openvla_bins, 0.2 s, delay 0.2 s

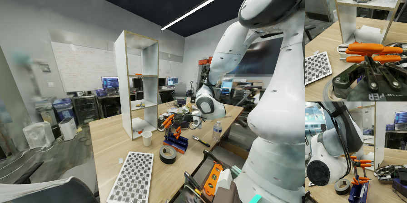R 163 158 713, -74 31 59, 54 -23 81, 7. Camera 597, 0 -96 -27

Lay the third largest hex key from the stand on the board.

128 128 128 128 128 128 0
